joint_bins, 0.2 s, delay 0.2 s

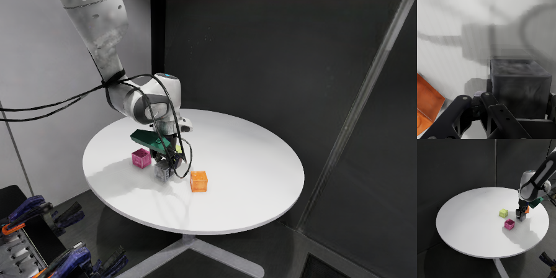R joints 3 33 -4 -124 5 157 -10, 556 -15 37, 0 0 -100, -10 100 0, 49. Camera 104 -481 522, 74 48 -47, 59 -80 11

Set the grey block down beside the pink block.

128 128 128 128 128 128 128 27
